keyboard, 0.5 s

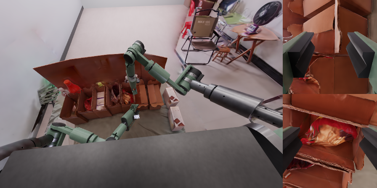R -71 608 438, -4 98 18, 34 18 -92, 66. L -34 686 308, 34 53 77, 13 79 -60, 39. Base. Head -6 57. Camera 887, 0 84 54, 100 1 0

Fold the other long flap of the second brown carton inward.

R> d26 r20 w4 k6 q21 l3 z9 L> a59 r41 s35 e1 j1 z36 B 0 0 -0.1
